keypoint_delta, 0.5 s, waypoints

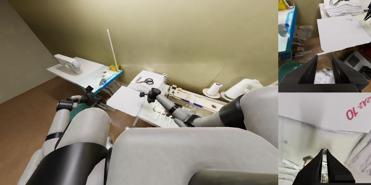R 90 636 456, -14 99 3, 14 -1 99, 10. L -371 522 412, 44 68 58, 79 1 -61, 39. Base. Camera 669, -1 74 68, 100 2 0

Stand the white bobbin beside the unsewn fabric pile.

R499512503503499510501500489 L500500500503501498496500503 B500500500
